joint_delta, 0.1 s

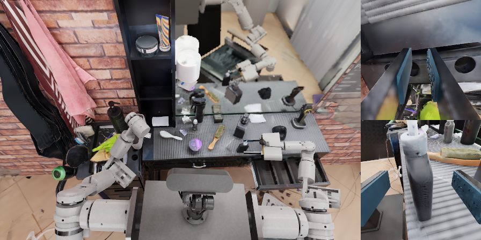R joints -70 55 95 -59 101 103 -96, 450 -324 68, 11 94 -31, 99 -13 -4, 70. L joints -124 -99 128 -106 -9 129 51, 460 265 78, 19 -1 -98, -98 8 -19, 16. Camera -128 48 1168, 56 1 -83, 3 -100 2

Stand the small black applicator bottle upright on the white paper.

R541517478589493531415498 L500500500500500500500499
